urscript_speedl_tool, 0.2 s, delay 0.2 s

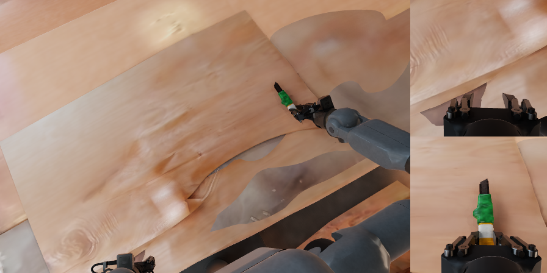R 355 1165 501, -28 81 51, 88 0 48, 26. L -214 1138 -65, -3 97 22, 99 0 11, 56. Camera 1210, 0 95 31, 100 0 0

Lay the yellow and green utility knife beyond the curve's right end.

speedl(in_tool([-0.010, 0.013, 0.017, 0.00, 0.00, 0.00]), a=5) # right
rq_move(228) # right
speedl(in_tool([0.000, 0.000, 0.000, 0.00, 0.00, 0.00]), a=5) # left
rq_move(94) # left
